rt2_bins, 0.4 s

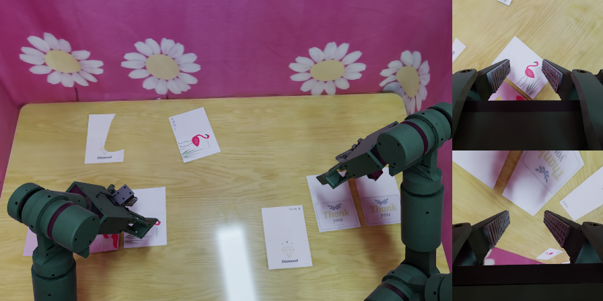R 426 -238 69, 23 22 -95, -64 77 3, 61. L 374 190 52, 25 -31 -92, -77 -64 0, 59. Camera 54 36 929, 46 -4 -89, -10 -100 0

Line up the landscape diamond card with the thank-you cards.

0 83 178 110 143 122 239 74 128 128 128 128 128 128 76
